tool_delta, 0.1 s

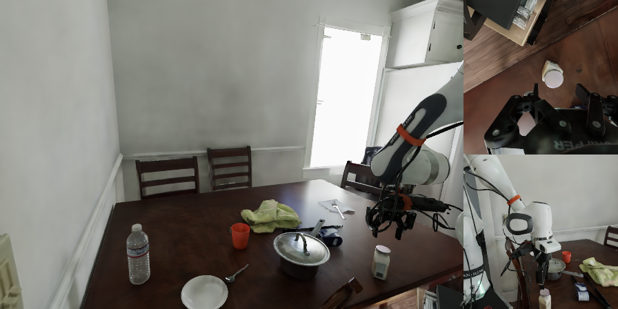R 538 427 700, 0 100 0, -99 0 14, 70. Camera 581, 1 22 98, 100 -3 0

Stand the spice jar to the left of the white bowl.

R500500517500500501499
